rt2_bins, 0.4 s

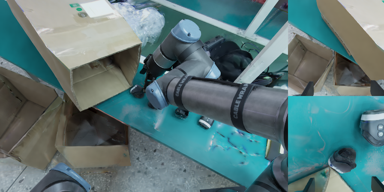R 489 -45 82, 3 39 -92, -100 7 -1, 87. L 376 378 433, 49 2 -87, 0 -100 -3, 88. Camera 77 9 756, 46 -8 -88, -8 -100 4

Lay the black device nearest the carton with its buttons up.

0 127 133 101 196 124 118 1 128 128 128 128 128 128 0
